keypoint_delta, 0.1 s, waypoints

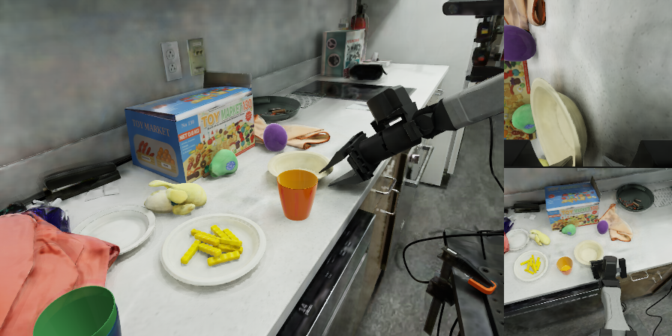R 159 348 630, -60 64 48, 53 77 -35, 33. Camera 373, -2 45 89, 100 4 0

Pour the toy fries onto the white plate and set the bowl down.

R527454478493484507500501504
